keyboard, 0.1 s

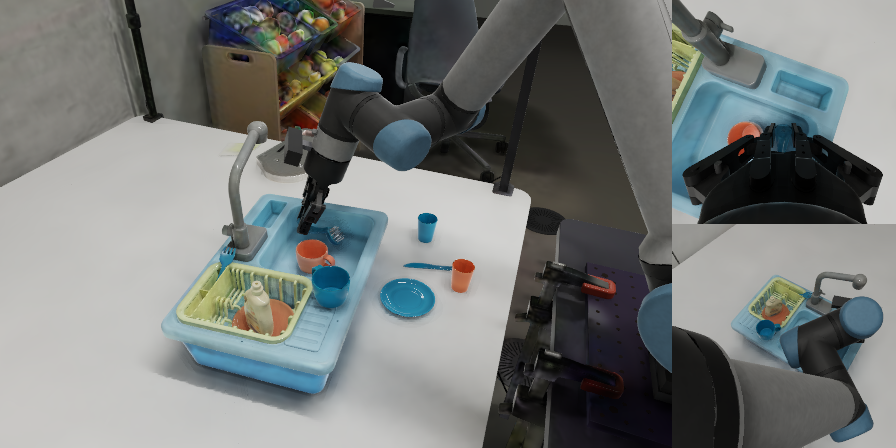R -60 542 758, -33 94 -2, -6 0 100, 25. Camera 642, 0 59 81, 100 0 0

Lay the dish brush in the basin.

> a1 z11
